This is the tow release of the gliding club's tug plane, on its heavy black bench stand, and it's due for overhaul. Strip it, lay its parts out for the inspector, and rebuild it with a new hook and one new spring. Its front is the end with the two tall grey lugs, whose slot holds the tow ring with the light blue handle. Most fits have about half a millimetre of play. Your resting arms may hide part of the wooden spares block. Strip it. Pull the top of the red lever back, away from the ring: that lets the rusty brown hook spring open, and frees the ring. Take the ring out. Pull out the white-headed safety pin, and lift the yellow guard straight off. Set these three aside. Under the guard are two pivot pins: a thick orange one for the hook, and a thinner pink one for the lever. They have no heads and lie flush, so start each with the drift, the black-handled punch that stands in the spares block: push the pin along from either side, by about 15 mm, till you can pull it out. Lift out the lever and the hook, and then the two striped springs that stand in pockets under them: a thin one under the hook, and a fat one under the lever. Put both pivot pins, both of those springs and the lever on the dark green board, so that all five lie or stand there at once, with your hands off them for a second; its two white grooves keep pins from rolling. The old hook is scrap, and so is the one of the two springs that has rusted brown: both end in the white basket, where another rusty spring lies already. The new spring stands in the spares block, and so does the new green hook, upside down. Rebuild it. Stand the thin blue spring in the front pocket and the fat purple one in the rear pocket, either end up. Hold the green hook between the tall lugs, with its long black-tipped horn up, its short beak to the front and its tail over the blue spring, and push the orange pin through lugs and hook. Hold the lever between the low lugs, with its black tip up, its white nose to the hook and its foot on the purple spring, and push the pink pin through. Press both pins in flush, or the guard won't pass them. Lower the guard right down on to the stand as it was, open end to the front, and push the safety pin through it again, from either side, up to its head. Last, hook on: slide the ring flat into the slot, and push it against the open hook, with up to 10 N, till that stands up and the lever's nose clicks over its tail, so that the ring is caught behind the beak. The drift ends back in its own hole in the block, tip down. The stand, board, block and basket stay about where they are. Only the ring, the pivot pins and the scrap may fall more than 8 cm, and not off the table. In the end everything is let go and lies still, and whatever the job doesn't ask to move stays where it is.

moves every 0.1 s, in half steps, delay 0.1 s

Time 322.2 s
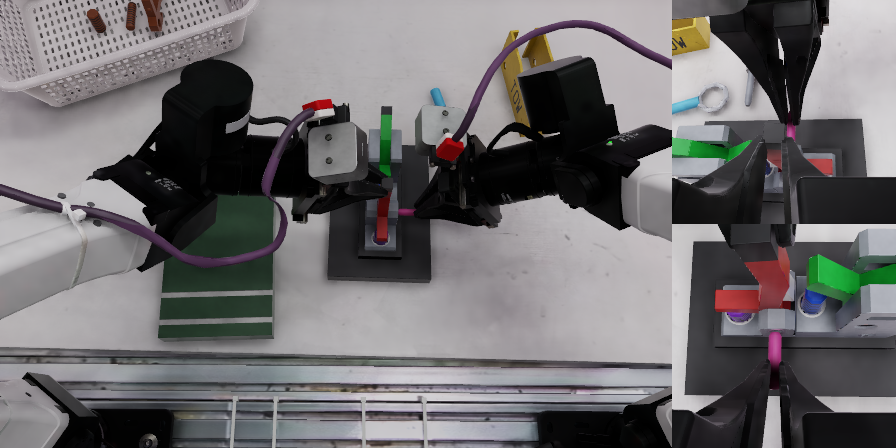C569 R521661312416554500499498600007 L513644313598518505504510401012

L499496504
R496500501 L500498502
R496498501 L502496502
R495498503 L500498502
R495498503
R493498503
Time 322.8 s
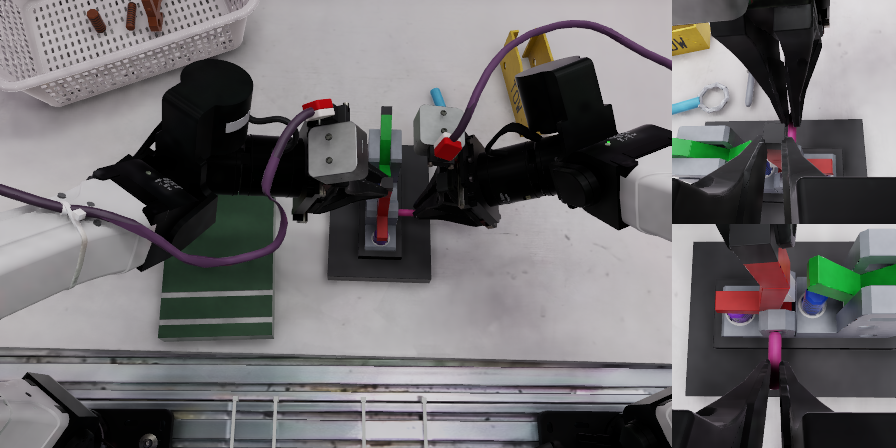C569 R520661312416554500499499600007 L513644313598518505504510401012

R491498502
R489498502
R487498502
R487498502
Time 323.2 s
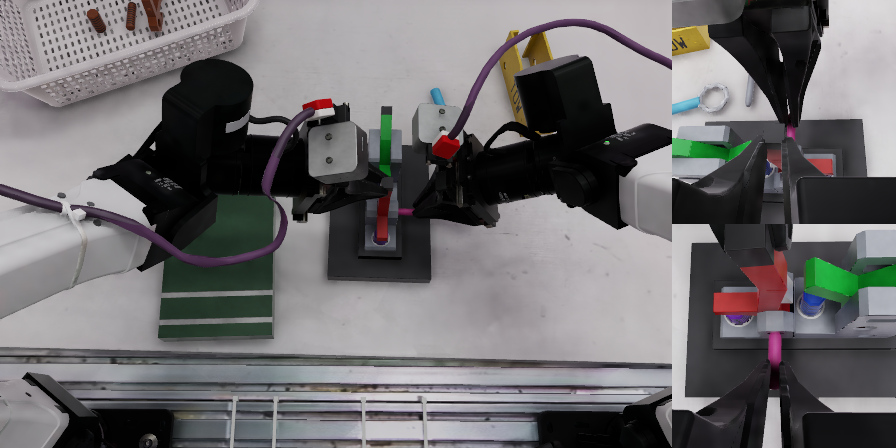C569 R520661312416555500500499600007 L513644313598518505504510401012

R487498502
R487498502505496503495
R487498502505496503495
R487498502505494503495
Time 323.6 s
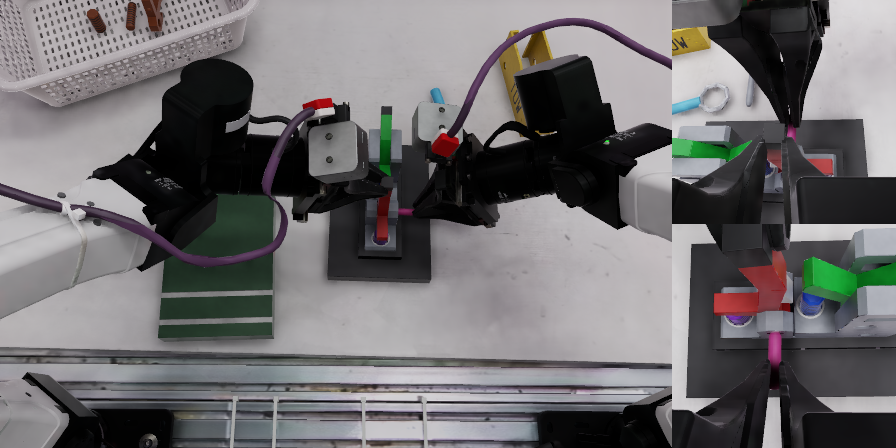C569 R520661312416555500501500600007 L513644313598518506504510401012

R487498502506496501495
R487498502505496503495
R488498500505496503495
R489498502505494503495
R488498500505494503495
R488498500505494503495
R488498500505496503495
R488498500505496503495
R488498500505494503495
R491496502506496501495
R493496503506496501495 L500498500
R495494503506496501495
R495494503505496503495
R495492503505496503495
R498494502505496503495 L500498502
R500494502505496503495
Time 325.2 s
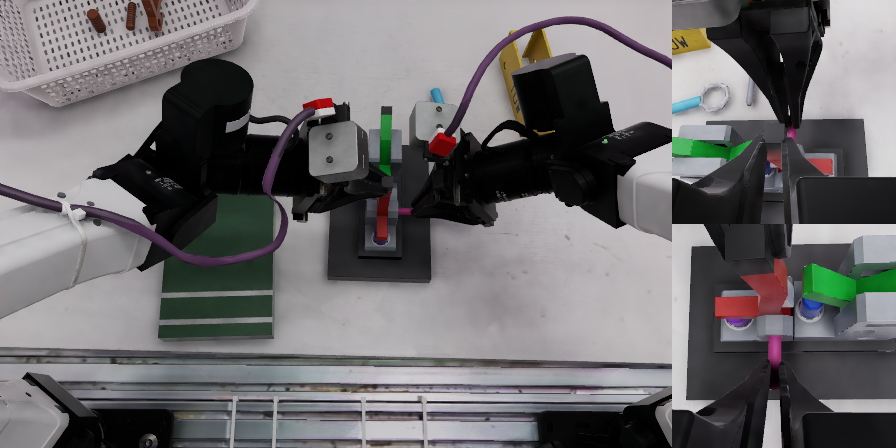C569 R520661312417555500500500600007 L513644313598518506504510401012

R500494502505496503495
R498494502505496503495
R496494499504496503495
R494496499
R494496499
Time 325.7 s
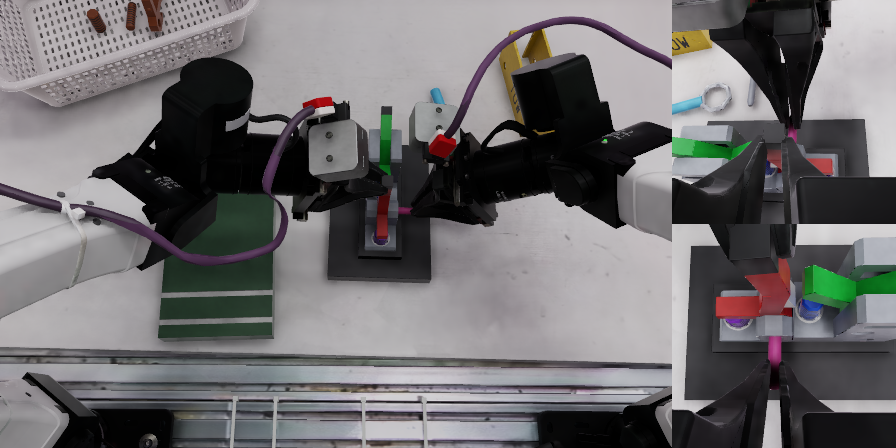C569 R520661312417555500500499600007 L513644313598518506504511401012

R492496498
R492498498
R492498500
R492500500
